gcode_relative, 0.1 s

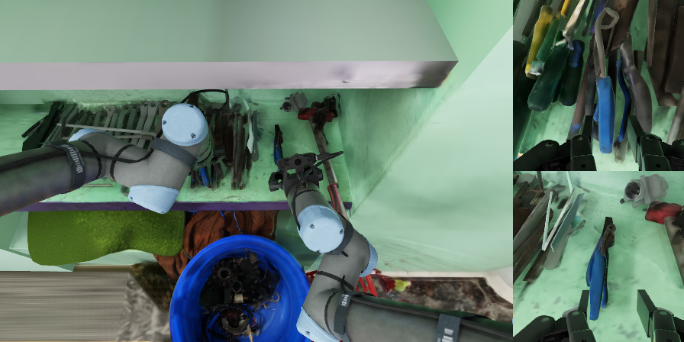R 534 -78 84, 78 10 -62, 22 -97 12, 44. L 536 167 80, 29 10 -95, 33 -95 0, 32. Camera 148 2 756, 48 1 -87, 4 -100 0

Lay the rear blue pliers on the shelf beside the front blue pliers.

T1 G91 G1 X-25.8 Y-19.8 Z0.5 A0.6 B2.2 C1.3 S44.3
T2 G91 G1 X0.0 Y0.0 Z0.0 A0.0 B0.0 C0.0 S31.8
